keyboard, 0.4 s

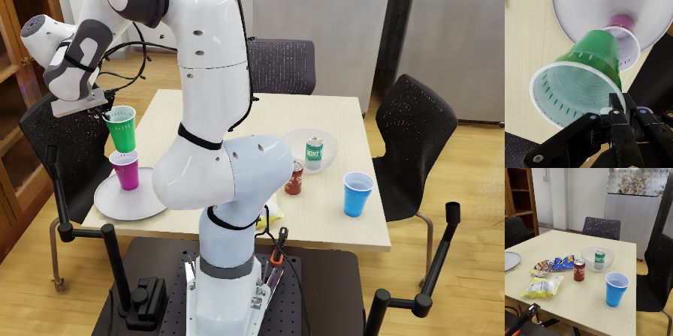R -422 634 1095, 19 90 39, -95 27 -16, 7. Camera 919, 0 60 80, 100 0 0

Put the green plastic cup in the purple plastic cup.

> a5 f6 w4
